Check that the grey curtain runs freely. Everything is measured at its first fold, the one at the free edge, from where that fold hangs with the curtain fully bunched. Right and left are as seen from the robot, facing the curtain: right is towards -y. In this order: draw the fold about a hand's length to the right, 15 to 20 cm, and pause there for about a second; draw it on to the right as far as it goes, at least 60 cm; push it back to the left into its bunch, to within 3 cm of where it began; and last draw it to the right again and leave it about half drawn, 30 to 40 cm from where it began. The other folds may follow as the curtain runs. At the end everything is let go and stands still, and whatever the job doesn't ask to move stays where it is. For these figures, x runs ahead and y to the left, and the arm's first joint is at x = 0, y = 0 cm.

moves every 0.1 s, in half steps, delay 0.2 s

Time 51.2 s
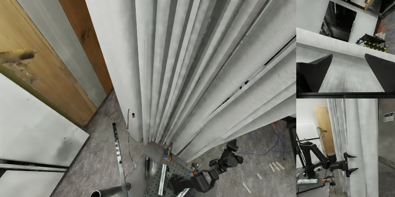C560 R655735293569504572520595476086

hold
hold
hold
hold
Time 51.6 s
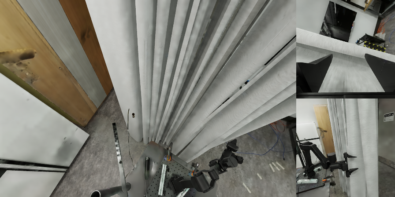C560 R655735293569504572520595476086

hold
hold
hold
hold
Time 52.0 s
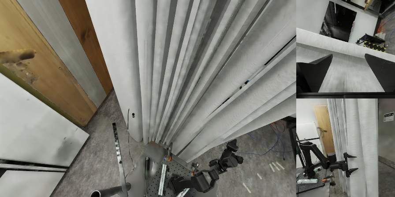C560 R655735293569504572520595476086

hold
hold
hold
